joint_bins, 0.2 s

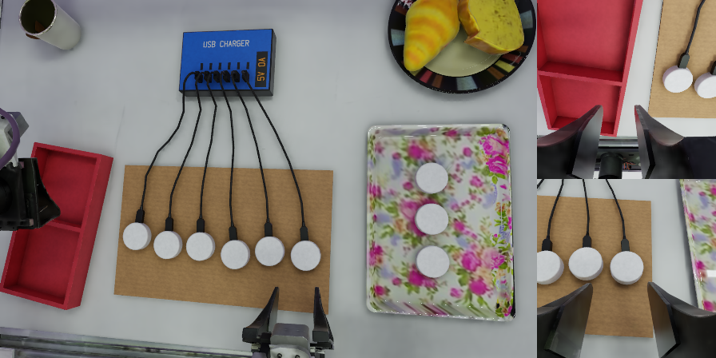R joints 76 66 20 -4 67 46, 194 -130 85, 95 3 -31, 4 -100 2, 58. L joints -9 94 82 -64 -4 -8, 314 265 141, 24 3 -97, 0 -100 -3, 32. Camera 300 -206 705, 11 19 -98, 2 -98 -19

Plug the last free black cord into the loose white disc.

128 128 128 128 128 128 167 128 128 128 128 129 127 94
